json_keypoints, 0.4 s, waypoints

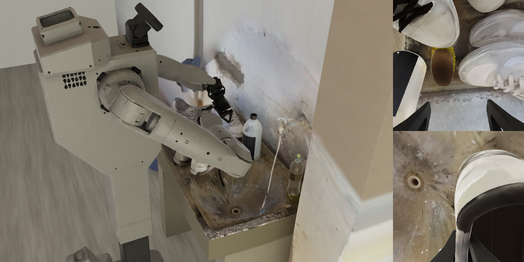R 419 66 71, 4 -10 -99, -35 93 -11, 11. L 584 226 168, 34 -3 -94, 11 99 1, 59. Base. Head 0 52. Camera -288 -1409 1352, 33 76 -56, 92 -40 0
{"right": {"points": [414.9, 77.6, 190.0, 424.6, 51.0, 72.3, 413.6, 80.2, 69.0]}, "left": {"points": [543.3, 229.2, 280.7, 588.3, 264.8, 168.2, 579.6, 186.4, 167.6]}, "base": [0.0, 0.0, 0.000], "head": [0.000, 0.901]}

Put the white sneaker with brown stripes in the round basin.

{"right": {"points": [407.9, 72.1, 200.1, 412.1, 51.4, 81.6, 405.0, 70.0, 79.8]}, "left": {"points": [544.7, 229.6, 282.7, 590.3, 265.6, 170.4, 581.7, 185.8, 169.9]}, "base": [-0.3, 0.0, 0.000]}
